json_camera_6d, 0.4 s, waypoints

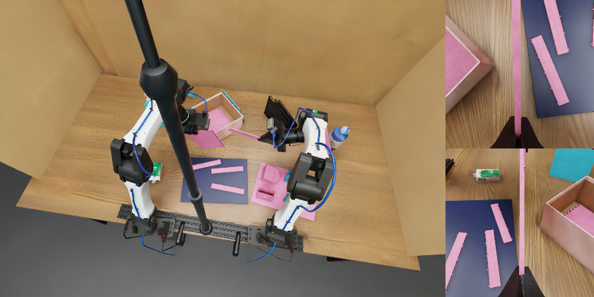R 153 -37 901, -87 9 48, 14 -90 42, 2. L -113 -67 938, 37 46 81, -17 89 -43, 5. Camera 1003, 1 -46 -89
{"right": {"position": [0.153, -0.037, 0.901], "rotation": [-0.467, -0.429, -0.773, 0.137, -0.899, 0.416], "gripper": 0.002}, "left": {"position": [-0.113, -0.067, 0.938], "rotation": [0.915, -0.024, -0.402, -0.166, 0.887, -0.430], "gripper": 0.005}}

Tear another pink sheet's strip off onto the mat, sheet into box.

{"right": {"position": [0.154, -0.037, 0.902], "rotation": [-0.469, -0.432, -0.770, 0.137, -0.897, 0.420], "gripper": 0.000}, "left": {"position": [-0.115, -0.076, 0.933], "rotation": [0.920, 0.005, -0.391, -0.175, 0.899, -0.402], "gripper": 0.000}}
